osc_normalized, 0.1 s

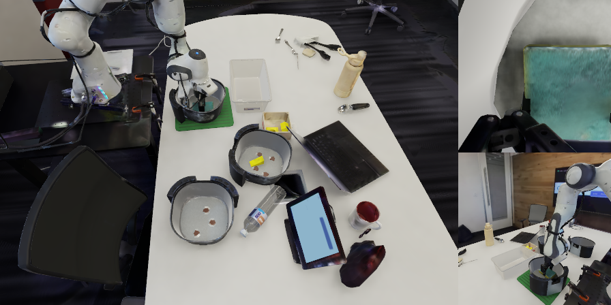R 435 -36 37, -2 2 -100, 9 100 2, 71. Camera 443 -1034 1120, 7 55 -83, 99 -13 0

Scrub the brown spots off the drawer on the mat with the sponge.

[0.011, 0.042, 0.137, -0.013, -0.013, 0.003, 0.30]
